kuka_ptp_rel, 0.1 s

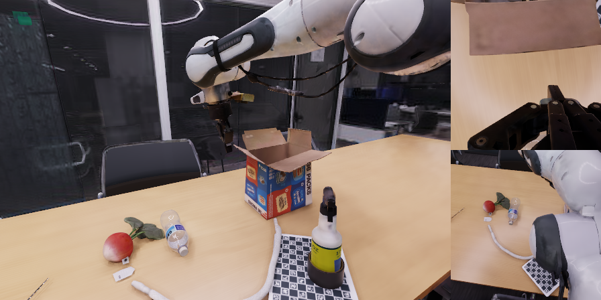R joints 13 41 2 -62 -11 99 -65, 720 138 282, -3 -20 -98, -99 15 0, 0. Camera 56 434 501, 88 -38 -29, -40 -92 -2

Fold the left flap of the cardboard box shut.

PTP_REL {A1 -0.67, A2 -0.46, A3 -0.28, A4 -1.13, A5 0.30, A6 0.53, A7 -0.74}
GRIP(0.0)
